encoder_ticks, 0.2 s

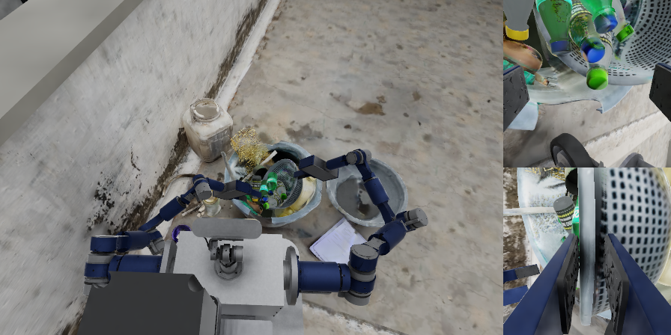R joints -40 44 49 -85 87 78 30, 507 -265 407, 21 55 -81, -5 -82 -57, 16. L joints -111 -97 142 -97 -29 72 -55, 421 -56 340, 14 -70 -70, -11 -72 69, 86. Camera -182 -49 1554, 53 0 -85, 3 -100 2
1598,2546,2601,1084,3037,2937,2394,16,786,942,3669,943,1715,2870,1417,86

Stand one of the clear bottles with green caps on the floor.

1598,2546,2601,1084,3037,2937,2394,0,783,934,3657,967,1694,2866,1440,86
